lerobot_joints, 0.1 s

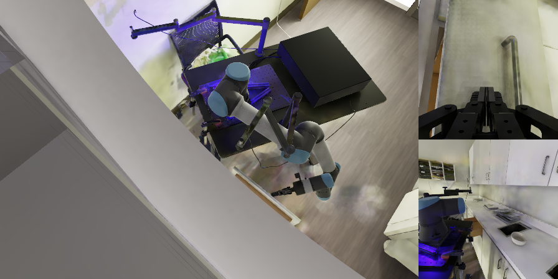R joints -233 -193 -40 79 -51 58, -31 522 110, 92 -19 -35, -38 -19 -90, 1. Camera 447 748 1608, -16 -40 -90, -93 37 0
{"j1.pos": -233.3, "j2.pos": -192.6, "j3.pos": -40.1, "j4.pos": 79.2, "j5.pos": -51.4, "j6.pos": 57.6, "grip.pos": 1}

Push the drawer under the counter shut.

{"j1.pos": -234.0, "j2.pos": -192.7, "j3.pos": -40.1, "j4.pos": 79.5, "j5.pos": -50.8, "j6.pos": 57.3, "grip.pos": 0}
